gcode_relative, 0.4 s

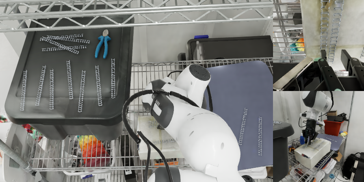R 651 -21 131, -2 32 -95, -100 -5 0, 32. Camera 149 -4 1150, 54 7 -84, 4 -100 -6

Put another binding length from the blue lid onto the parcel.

G91 G1 X9.4 Y-69.9 Z31.0 A0.0 B-0.2 C-11.9 S32.1
